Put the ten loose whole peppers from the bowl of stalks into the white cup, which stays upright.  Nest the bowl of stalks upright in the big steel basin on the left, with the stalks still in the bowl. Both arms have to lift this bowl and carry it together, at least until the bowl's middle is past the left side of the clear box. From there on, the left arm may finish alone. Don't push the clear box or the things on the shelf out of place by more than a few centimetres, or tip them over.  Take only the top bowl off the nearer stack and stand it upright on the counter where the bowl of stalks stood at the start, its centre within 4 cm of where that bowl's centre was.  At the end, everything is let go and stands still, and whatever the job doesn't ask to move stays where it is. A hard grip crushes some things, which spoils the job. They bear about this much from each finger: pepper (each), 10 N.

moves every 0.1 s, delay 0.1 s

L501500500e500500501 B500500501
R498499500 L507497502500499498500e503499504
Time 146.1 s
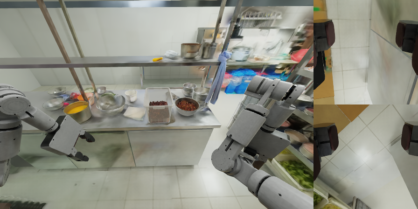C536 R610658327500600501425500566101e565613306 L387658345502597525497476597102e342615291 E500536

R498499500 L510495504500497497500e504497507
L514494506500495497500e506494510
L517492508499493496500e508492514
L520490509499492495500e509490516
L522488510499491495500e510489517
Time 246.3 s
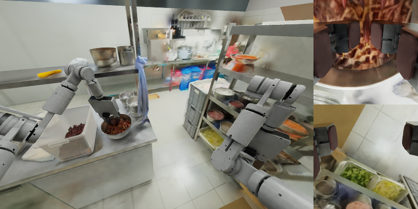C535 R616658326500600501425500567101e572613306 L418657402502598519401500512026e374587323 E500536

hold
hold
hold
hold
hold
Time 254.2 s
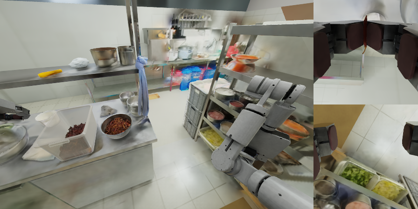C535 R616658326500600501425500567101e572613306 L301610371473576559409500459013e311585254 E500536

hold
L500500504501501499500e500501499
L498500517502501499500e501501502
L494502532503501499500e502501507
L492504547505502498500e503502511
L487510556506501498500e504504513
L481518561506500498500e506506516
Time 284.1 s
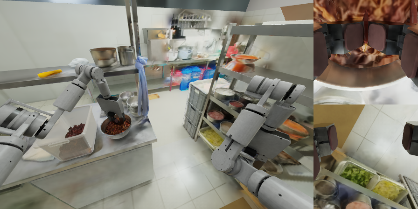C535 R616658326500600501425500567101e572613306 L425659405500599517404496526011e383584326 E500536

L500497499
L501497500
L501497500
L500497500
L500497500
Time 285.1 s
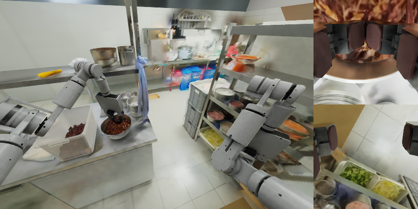C535 R616658326500600501425500567101e572613306 L425655405500599516403496525014e384581327 E500536

L504490509
L503494505
L501498501
hold
hold
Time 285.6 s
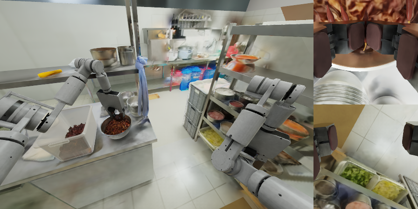C535 R616658326500600501425500567101e572613306 L426652408500599516403496525014e387576328 E500536

L500497500501499500500e498500500
L499488499502495500500e497495500
L498476498502490499500e496488501
L497466497503486499500e496482501
L495459495504483500500e495478501
L493455492505481500500e494475500
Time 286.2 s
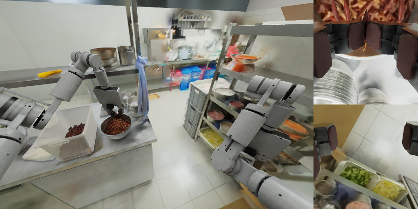C535 R616658326500600501425500567101e572613306 L425641407498598519400496508014e386571328 E500536

L492453491506480500500e492473499
L490454489506480500500e492473498
L489457488506480500500e493474498
L489462488506482499500e494477497
L490468489505485500500e494481497
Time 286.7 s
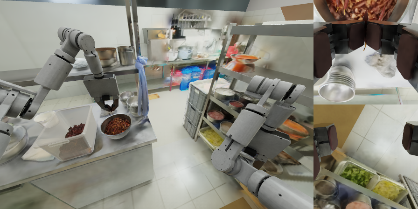C535 R616658326500600501425500567101e572613306 L420618401490596527405498469014e383559327 E500536

L492476491504489500500e497484498
L496486495503494500500e498491498
L498495498e499496499
hold
hold
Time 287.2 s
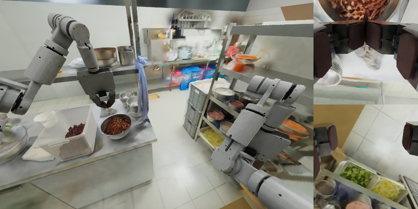C535 R616658326500600501425500567101e572613306 L418610398486594530410500457014e380553326 E500536

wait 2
L497500501e498500500
L488500504501500499500e489503498
L474499508502501497500e475507494
L460498510503502497500e461510489
L448499510505502497500e451514484
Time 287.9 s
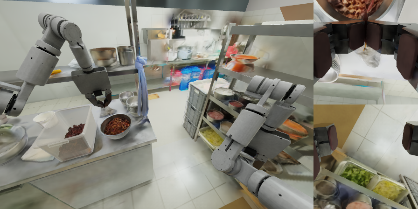C535 R616658326500600501425500567101e572613306 L409609400488594532410503457014e372555324 E500536

L436499509506501497500e444518477
L425499505507501497500e439522470
L417499500508501498500e436525461
L411501493509500500500e437527453
L407502485509499502500e441528446
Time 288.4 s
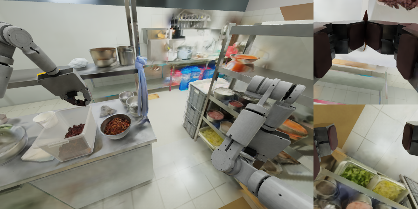C535 R616658326500600501425500567101e572613306 L373608403493589544408511462014e344565309 E500536

L406502477508499503500e446528440
L408502470508498505500e453527436
L412502463507497506500e460526434
L419503459506497507500e468523435
L429502458505497508500e476520438
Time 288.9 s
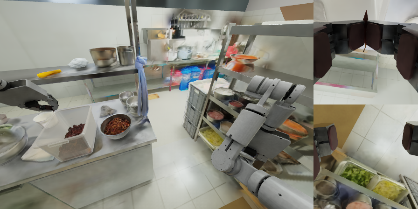C535 R616658326500600501425500567101e572613306 L327609389485581556408509462014e319578279 E500536

L440502460503497507500e483516445
L452502465502498506500e489513454
L466501473502498505500e493510465
L480501483501499503500e497506479
L492500493e499503492
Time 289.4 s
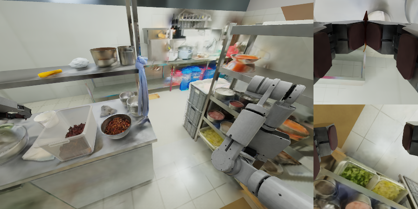C535 R616658326500600501425500567101e572613306 L302610372474576559409501459014e312585255 E500536

L499500498
L501500500
hold
hold
L499501505e500500501
L497502518502500499500e501501504
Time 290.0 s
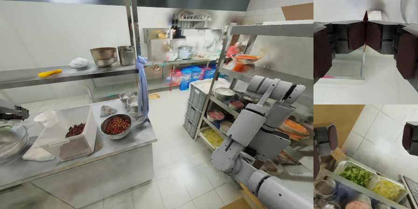C535 R616658326500600501425500567101e572613306 L301610371474576560409500459014e311585254 E500536

L494502534504501498500e502502508
L490508547504502498500e503503513
L485515556504501498500e505504517
L479523561505500498500e506506519
L472533562505499499500e508509520
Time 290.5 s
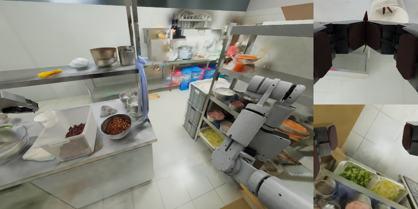C535 R616658326500600501425500567101e572613306 L295612394477571567408506462014e313587260 E500536

L466544558503498500500e510512521
L462553551502497501500e511514521
L459559541502496502500e512517518
L458563529500496504500e512518515
L462563519499496504500e512517513
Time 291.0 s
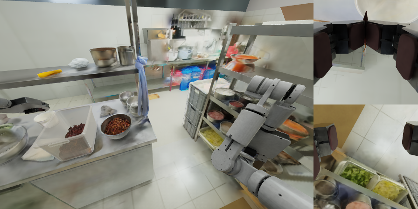C535 R616658326500600501425500567101e572613306 L275636421472566570410506458014e318593269 E500536

L468555511499496504500e510515510
L476544504499497504500e508512506
L486526501e505508503
L495511499e502503502
L500502500
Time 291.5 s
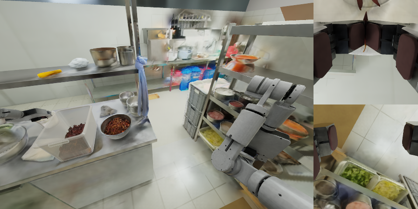C535 R616658326500600501425500567101e572613306 L261657425464564568412500453014e322599273 E500536

hold
hold
hold
L500501500500500500522
L500502500500500500522
L500501500500500500508
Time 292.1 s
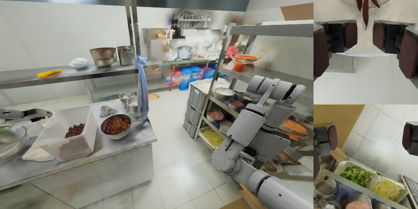C535 R616658326500600501425500567101e572613306 L261657425464564568412500453033e322599273 E500536

L500499499
L501498499
L500498499500500500509
L500499499
L500499498
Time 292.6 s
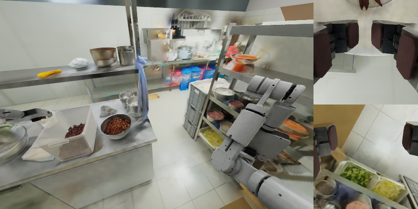C535 R616658326500600501425500567101e572613306 L262657426464564568412500453031e322599273 E500536

L501498497500500500485
L502497496500500500480
L501497498500500500506
hold
hold
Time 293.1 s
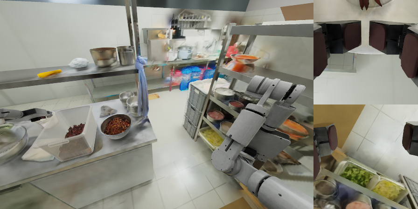C535 R616658326500600501425500567101e572613306 L263656424465564568411500453013e322599271 E500536

L500500500500500500509
hold
hold
hold
hold
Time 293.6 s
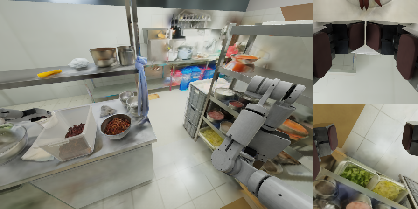C535 R616658326500600501425500567101e572613306 L263656424465564568411500453013e322599271 E500536

hold
hold
hold
hold
L503496500e499499500
L510484498500501499500e497495499
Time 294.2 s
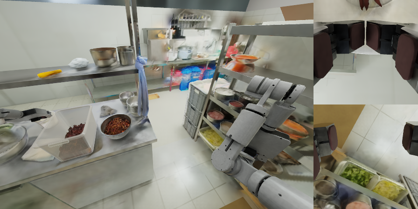C535 R616658326500600501425500567101e572613306 L263656424465565568412500453014e321599271 E500536

L521469496500502497500e494491496
L529454491501503496500e492486493
L536444485501504496500e490484490
L539442474499504496500e489483488
L540442464498504497500e489483486
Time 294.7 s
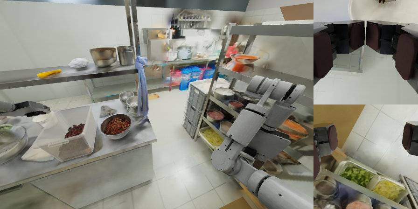C535 R616658326500600501425500567101e572613306 L277637418472568568410505458014e318594267 E500536

L538446454498503498500e490485483
L535454446497502499500e490487481
L529464441496502501500e492489481
L523471440496501502500e493493482
L517481443496499502500e495495484
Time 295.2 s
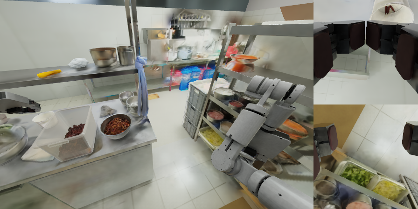C535 R616658326500600501425500567101e572613306 L296614391477573565408505461014e313587259 E500536

L511487451496499503500e496496486
L507493462497499502500e497498490
L503496478e499500494
L501498492e500500498
L500501498
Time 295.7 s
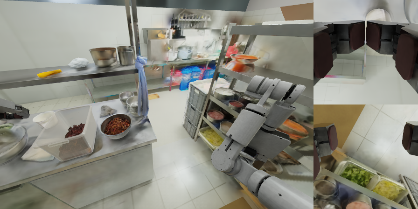C535 R616658326500600501425500567101e572613306 L301609371474575560408501460014e311585253 E500536

hold
hold
hold
L504500503e501499507
L516501511499500498500e503497517
L533504522498502495500e505493530
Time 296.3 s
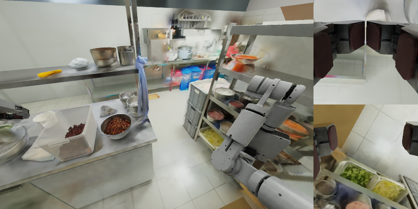C535 R616658326500600501425500566101e572613306 L303610372475576560408501460014e312585256 E500536

L549501532498503493500e509490541
L563502536496503492500e515486552
L576501538495503491500e521483560
L587499537494503491500e529480564
L595499533493503493500e537477566
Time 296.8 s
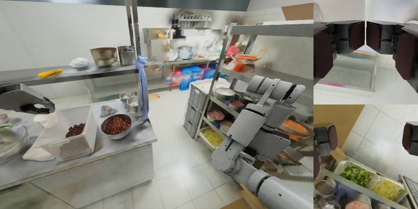C535 R616658326500600501425500567101e572613306 L333611388488582555408512462014e320579279 E500536

L599498527492503494500e545474565
L600498519491503496500e552471561
L598498510491501498500e558470556
L594497502491500501500e562470549
L587497496492500503500e564471541
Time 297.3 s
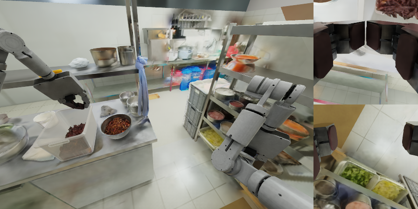C535 R616658326500600501425500567101e572613306 L383611398496591542409514461014e345565310 E500536

L577497491493499504500e562474532
L567498487494499504500e558478524
L556499486496498505500e552481517
L543499487497498505500e544485512
L530499489498499504500e533490507
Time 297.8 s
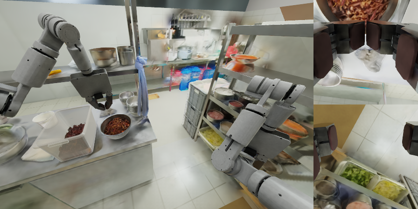C535 R616658326500600501425500567101e572613306 L418610393489594531410503457015e373554325 E500536

L518500493e519495504
L507500498e507498501
hold
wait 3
L501503502499501500500e502502501
L504509507498503499500e504507502
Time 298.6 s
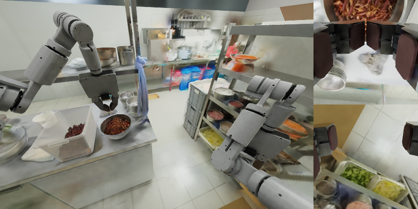C535 R616658326500600501425500567101e572613306 L425610390486595529410500457015e382552327 E500536

L508519514497506498500e505515503
L510529519496509498500e507522504
L510537521495511498500e508527504
L509545521495512498500e509531503
L506550519495512498500e509533502
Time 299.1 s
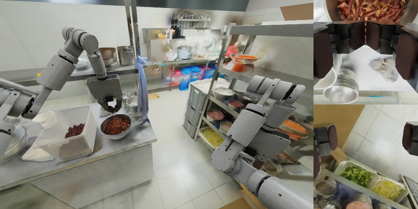C535 R616658326500600501425500567101e572613306 L428623400493596525404500471015e385560328 E500536

L503553516494512499500e509532501
L500552511494511499500e510529500
L499547507495510499500e508526499
L498538504496507500500e506519499
L499523501497504500500e505511499
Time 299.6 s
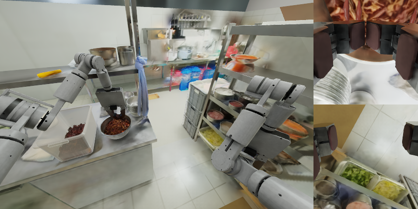C535 R616658326500600501425500567101e572613306 L429648407499598517400500492015e389575328 E500536

L500509500e502504500
L501502500
hold
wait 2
L501502498500499500513
L503504496500499500513
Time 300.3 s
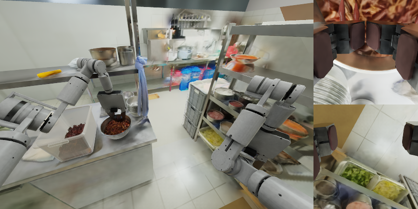C535 R616658326500600501425500567101e572613306 L428652407499599515400500494019e390577328 E500536

L503504496
L503504496
L503503497
L502503497
L502503497500499500505
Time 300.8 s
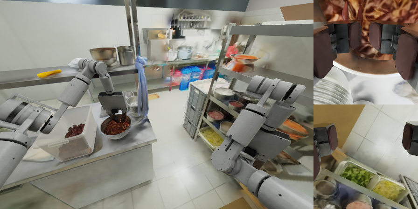C535 R616658326500600501425500567101e572613306 L430653405499599516400500494026e390579328 E500536

L502503497
L501502498
L500502500500500500506
L500503500
L500503500
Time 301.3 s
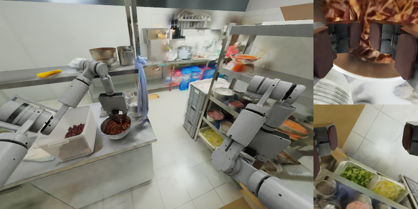C535 R616658326500600501425500567101e572613306 L431654404499599516400500493022e390580327 E500536

L500503500500500500507
L500503500
L500503500
L500502500500500500507
L500502500
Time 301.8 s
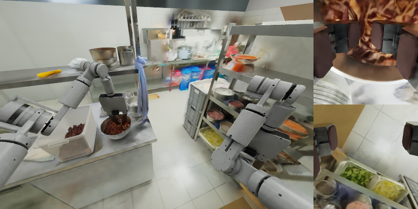C535 R616658326500600501425500567101e572613306 L431656404499599516400500493029e390581327 E500536

L500503500
L500503499500500500505
L500502499
L499503500
L500503500500499500505
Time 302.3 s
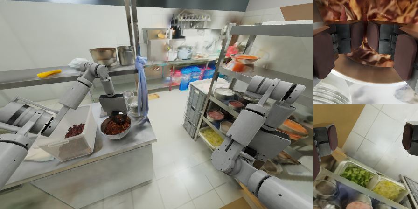C535 R616658326500600501425500567101e572613306 L431657404499599516400500493024e389582327 E500536

hold
hold
hold
hold
hold
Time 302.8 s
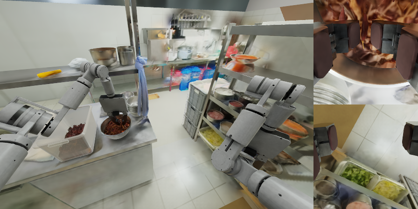C535 R616658326500600501425500567101e572613306 L431657404499599516400500492026e389582327 E500536

hold
hold
hold
hold
hold
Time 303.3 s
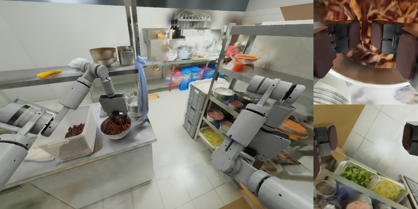C535 R616658326500600501425500567101e572613306 L431657404499599516400500492027e389582327 E500536

hold
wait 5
L500501500
L501503500
L501504500500500500495
L500504500500500500493
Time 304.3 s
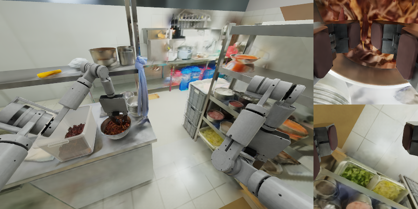C535 R616658326500600501425500567101e572613306 L431658404499599516400500492021e389582327 E500536

L500505499500500500496
L500506499500500500494
L500505500
L500503500500500500507
hold
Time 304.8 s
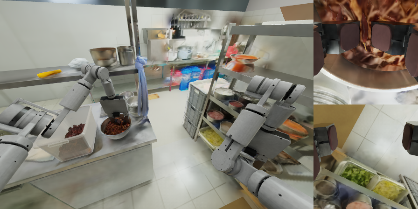C535 R616658326500600501425500567101e572613306 L432659404499599516400500492013e389584327 E500536

hold
L499500499
L499498500
L500497500
L500497500
